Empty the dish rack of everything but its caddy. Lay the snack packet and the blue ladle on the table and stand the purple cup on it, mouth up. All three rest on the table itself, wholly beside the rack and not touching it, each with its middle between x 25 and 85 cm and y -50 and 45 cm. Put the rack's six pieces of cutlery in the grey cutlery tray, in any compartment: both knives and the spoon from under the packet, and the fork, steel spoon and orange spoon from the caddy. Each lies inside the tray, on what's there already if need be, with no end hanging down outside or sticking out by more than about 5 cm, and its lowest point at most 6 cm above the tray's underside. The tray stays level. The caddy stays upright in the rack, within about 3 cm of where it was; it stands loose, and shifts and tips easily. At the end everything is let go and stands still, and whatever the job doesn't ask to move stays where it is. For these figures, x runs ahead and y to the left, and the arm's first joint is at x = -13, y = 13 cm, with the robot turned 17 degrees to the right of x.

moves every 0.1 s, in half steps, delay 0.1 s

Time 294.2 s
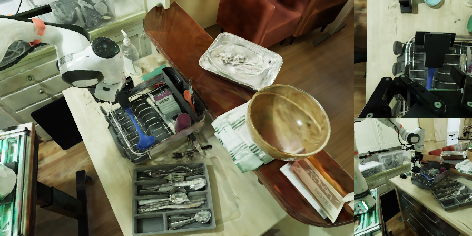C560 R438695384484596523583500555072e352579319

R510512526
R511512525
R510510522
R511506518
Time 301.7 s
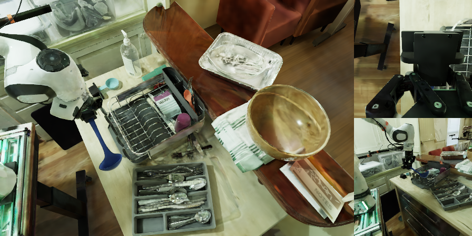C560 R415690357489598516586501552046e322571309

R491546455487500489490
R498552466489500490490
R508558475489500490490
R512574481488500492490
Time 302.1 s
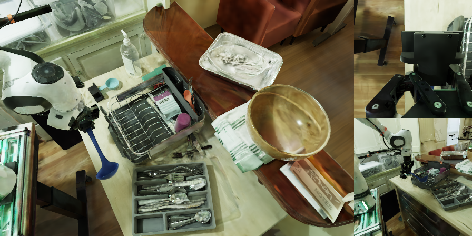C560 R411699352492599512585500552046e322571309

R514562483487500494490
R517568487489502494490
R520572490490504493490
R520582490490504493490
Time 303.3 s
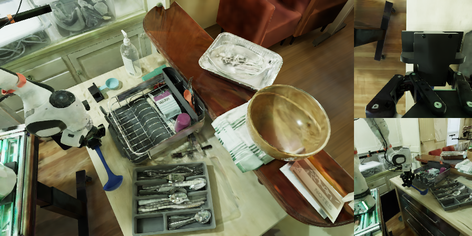C560 R410732348496600504584501553046e347576316

R526524504
R526522504
R528520505
R529518507499504497490
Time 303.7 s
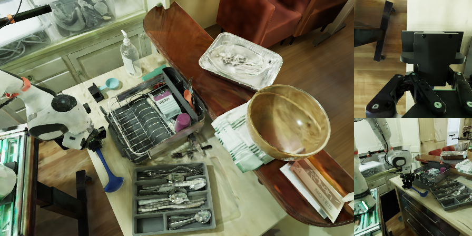C560 R409736348496600504584501554046e351578317

R529516507499506497490
R529516509499506497490
R529512509499504497490
R528506511
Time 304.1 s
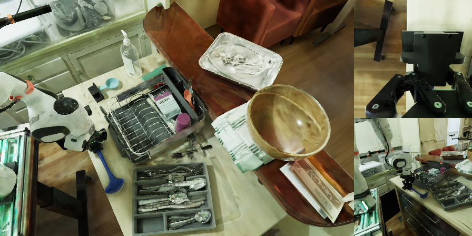C560 R409739347496600504585501553046e354580317

R528502511
R526498510499504496517
R526498510499504496517
R524498510499504497517
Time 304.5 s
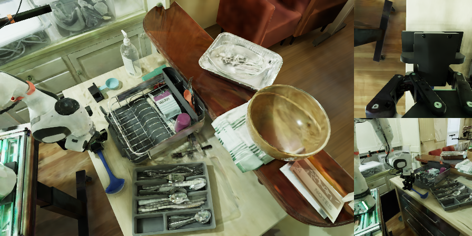C560 R410740348496600504585501553049e355580318

R522500509499504497510
R518500508
R513500506
R506500502
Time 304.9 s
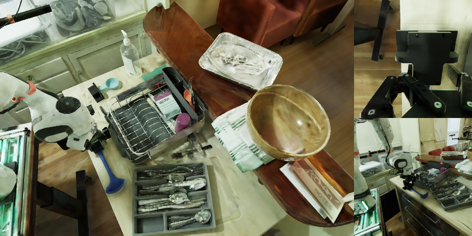C560 R412740349498600504585500553063e356581318

hold
hold
hold
hold
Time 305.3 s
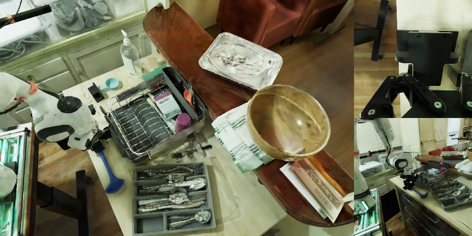C560 R413740349498600504586500552063e356581318

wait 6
R497454501
R497410501
R500368500
R500340500
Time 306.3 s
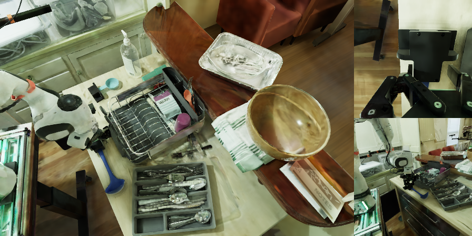C560 R413736349497600503586501552063e352579317

R494328500
R489330501
R496336505501496496500
R508342509500494494500
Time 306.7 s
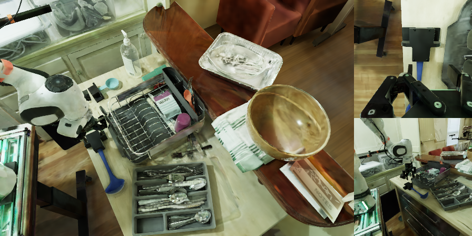C560 R414713348497600501586502551063e333572312

R539364521495488488500
R569382528491484482500
R588426533485482481500
R597462533483484480500
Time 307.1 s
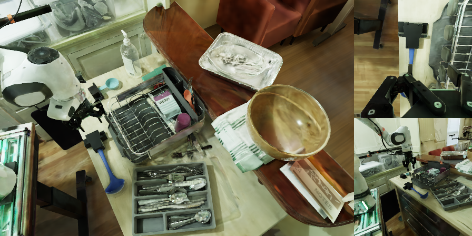C560 R421692350505600498583497555063e321571310

R598488536483484482500
R601506539483484482511
R607514545485484481511
R612518549488484479509
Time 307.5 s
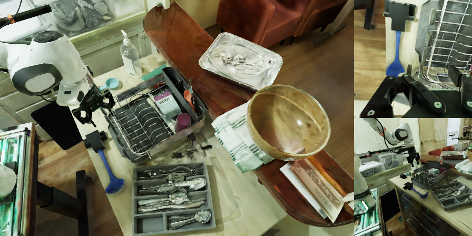C560 R433687351516598486578496563069e326571312

R613522553488484479500
R613524555488484479500
R612526557488484479500
R609530558490482480500
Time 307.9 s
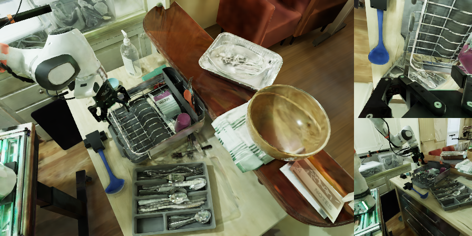C560 R448687354528593477573495569074e338574315

R608536562490480480500
R604540563490480480500
R603546567490480480500
R601550566490480480500
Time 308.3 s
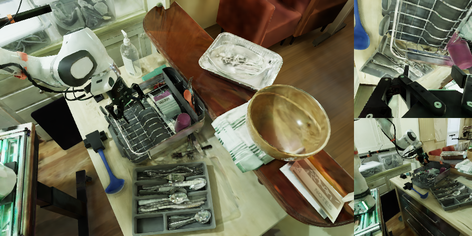C560 R463689357541586471566494575074e350578317

R599552563490480480500
R597558563487480481500
R596560562487480481500
R588562560487480483500
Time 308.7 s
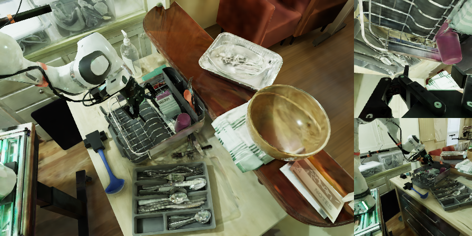C560 R477694361553578467559494580074e360584321

R565552552491486489500
R554548549492488491500
R547540544492488491500
R541536543492488491500
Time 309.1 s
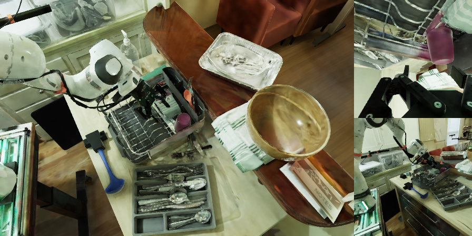C560 R488699365561572466554494584074e369591325

R533536540494490494500
R527536540495490496500
R521534538497492497500
R517532537497492497500
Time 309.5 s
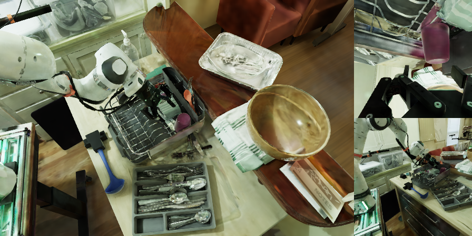C560 R493701366565567465551495586074e372595328

R514532534497492497500
R512532533496492499500
R510532533496492499500
R506528533498492499500
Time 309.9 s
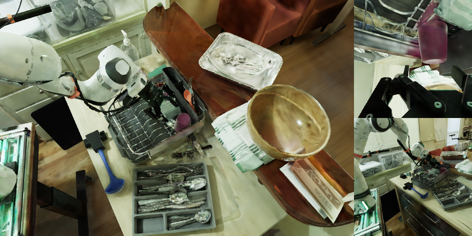C560 R497702367568565465549496587074e374597329

R500526532499494502500
R495524530
R493524529
R491524529
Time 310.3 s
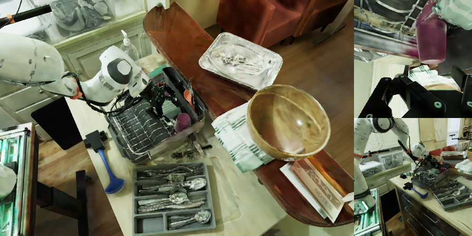C560 R498703367569564465549496587074e375598330

R491524529501494503500
R491522527
R496516520
R499510510
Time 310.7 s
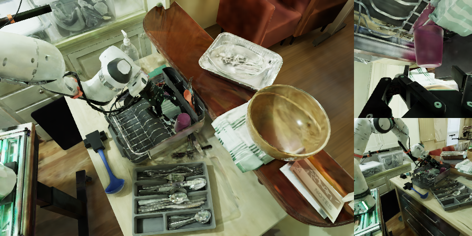C560 R497705370569564465547497588074e375599331

R501504503
hold
hold
hold
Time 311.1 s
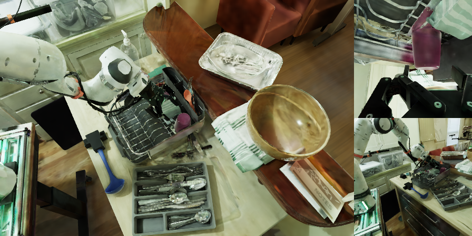C560 R497706371569564466546496588074e375600332

hold
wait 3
R508508494
R520520490
R530530486499498502500
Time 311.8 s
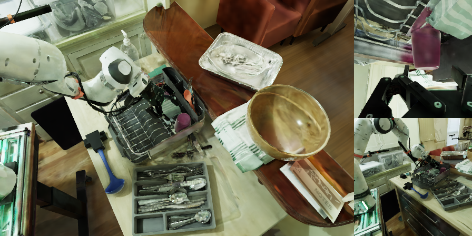C560 R497706371569565467546496588074e376600331

R538538487
R542540488498494499500
R542536493496494499500
R537530495496494499500
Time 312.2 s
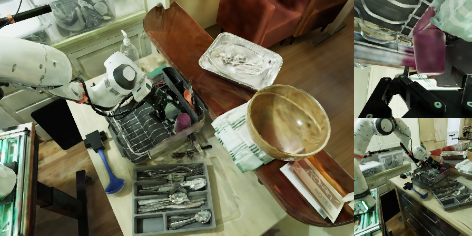C560 R501710368568565467547495588074e378603331

R529520501496494499500
R527514502496494499500
R525512502496494499500
R525512500496494499500
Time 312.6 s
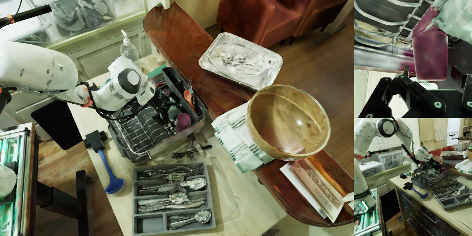C560 R504713367568565468546495589074e381606331

R526516498496494499500
R526516498496494499500
R521514498496494499500
R518510502496494499500
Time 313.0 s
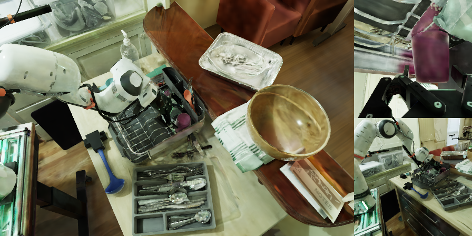C560 R506715367569565468546495589074e382607331

R514506502
R511504504
R512502502
R510502501496496499460
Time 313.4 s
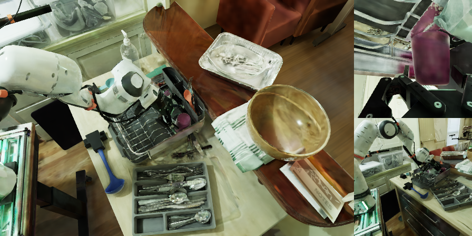C560 R506716367569565469545495589074e382608331

R508502501498496499460
R506504502497498501460
R504502501497498501460
R502502501497500501460
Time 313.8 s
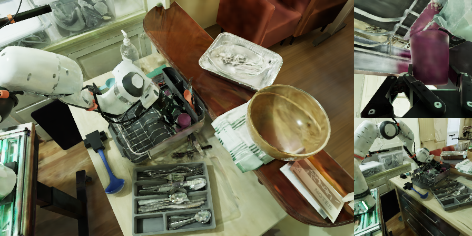C560 R508716367570564469544495590062e383609331

R500502500499500502460
hold
hold
hold
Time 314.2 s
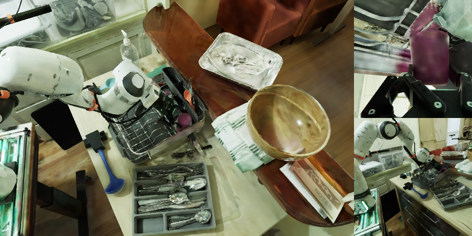C560 R508716367570564469543496590062e383609331

hold
hold
hold
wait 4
R499502497
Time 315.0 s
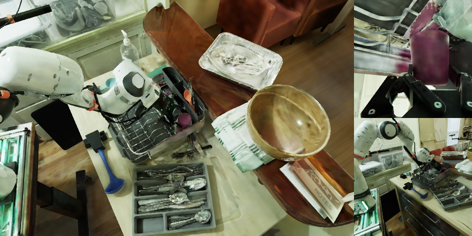C560 R508716367570565469543496590062e383609331

R499502497
R498502499
R498502499
R498502499
R498502499
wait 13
R487458496
R475412494
R463368492
R453330489
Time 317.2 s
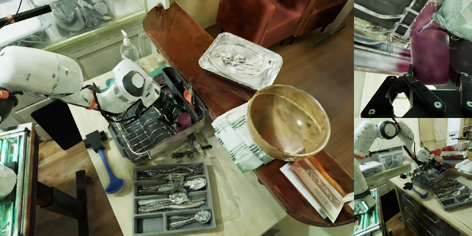C560 R507713367569566469544496590062e382607331

R456356488
R423374492505502504490
R394394497513506513490
R377422505517508518490
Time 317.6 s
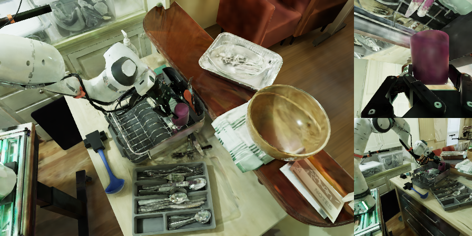C560 R503696368567568470545495589062e375597327

R374436508519510519490
R374454506519510519490
R404466497513508513490
R409470496515508513490
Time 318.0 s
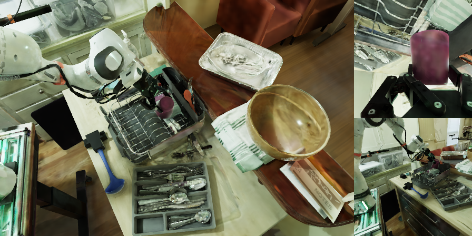C560 R487691372557578475550491586062e366589324

R406472497517508514490
R398470505520510515490
R418466501516506509490
R415464502516506509490
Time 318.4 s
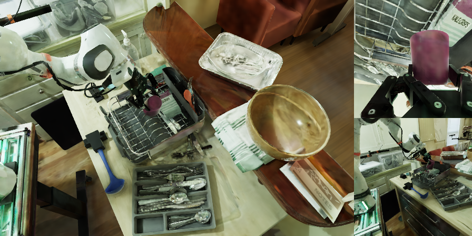C560 R475692374547585479555490583062e361584322

R411468503518508510490
R401470508521508513490
R423468503518506508490
R423468505518506508490
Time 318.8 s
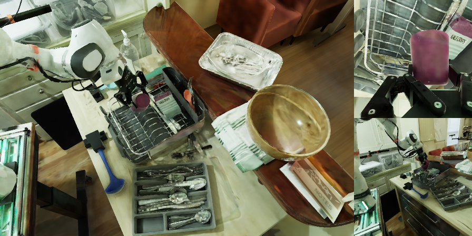C560 R463692377538591484560489579062e355581321

R419468503520508509490
R407472508524510512490
R428470502517508506490
R426470501517508506490
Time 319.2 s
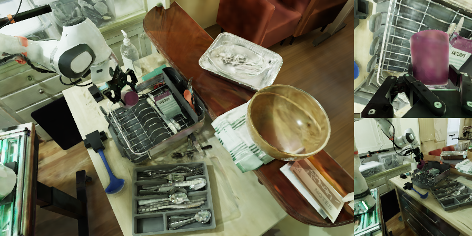C560 R451692380528596492564488576062e349578319

R422470502518510508490
R410472505524510512490
R434472498517508506490
R432472497518510504490
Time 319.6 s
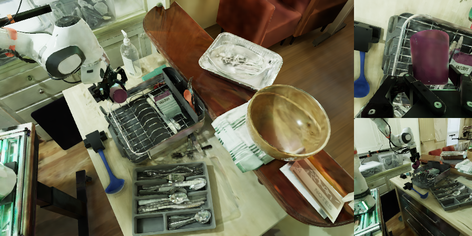C560 R439692383518598500568488572062e342575318

R425472497519512506490
R413474504522514509490
R434474498515510505490
R431474499515510505490
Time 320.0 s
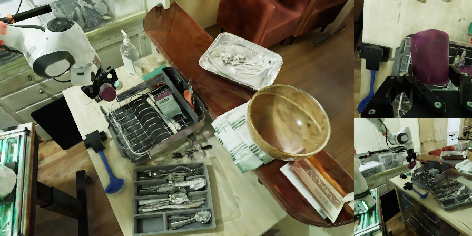C560 R427691386509599509573487567062e336573317

R424476501517512507490
R411480503520514511490
R432478495515512507490
R431484493514512509490
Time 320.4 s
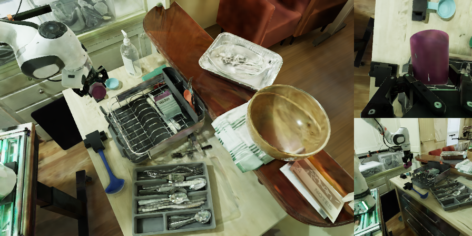C560 R416692390501598518576487563062e330572317

R427492493517514512490
R422498494519514514490
R420510493522516517490
R420522493523516520490
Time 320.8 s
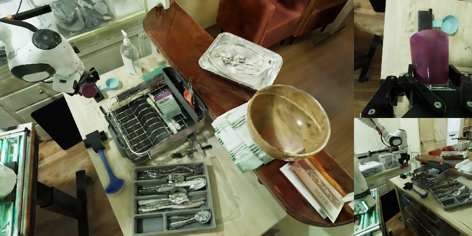C560 R405694393493596528581489558062e326572316

R432524491522516517490
R445538489520516517490
R456550488520516517490
R464562488520516517490
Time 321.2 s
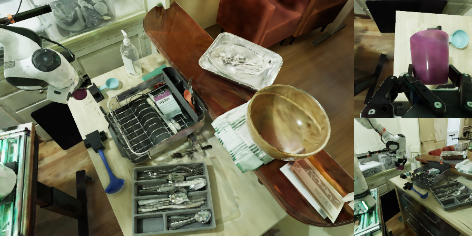C560 R393700394482590540585493553062e325572315

R472576489520516517490
R479584487518516516490
R483590488516516516490
R494568487510514509490
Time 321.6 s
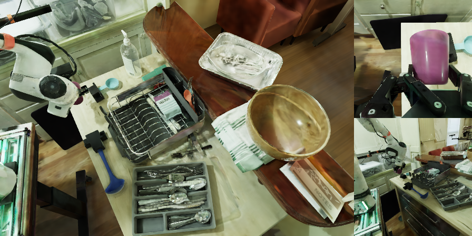C560 R386710395474581552588497547062e332573318

R500572487506510506490
R506572487503510503490
R512572489502508501490
R516568490500508500490
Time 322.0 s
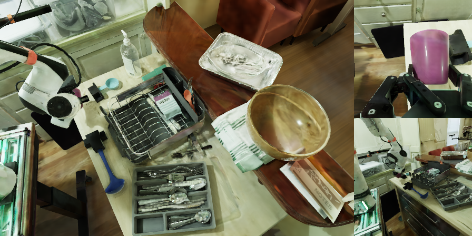C560 R382721395471576559590500544062e343576322

R520548490498506499490
R524540491497506497490
R526534490495506496490
R527530488494506494490
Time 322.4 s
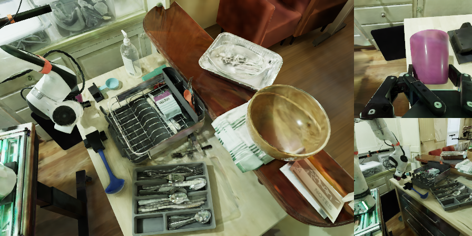C560 R381729395470574560590501543062e351580325

R525528487493506496490
R525524487493506496490
R523522486493504496490
R524522485494504494490
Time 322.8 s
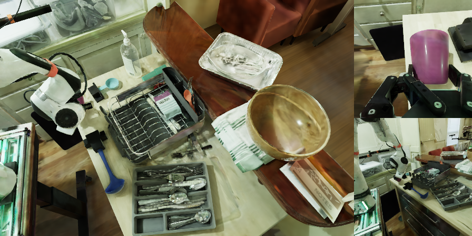C560 R381733395470574560590501543062e354582326

R524522485494504494490
R524520485494506494490
R524514485493506496490
R524508485493506496490
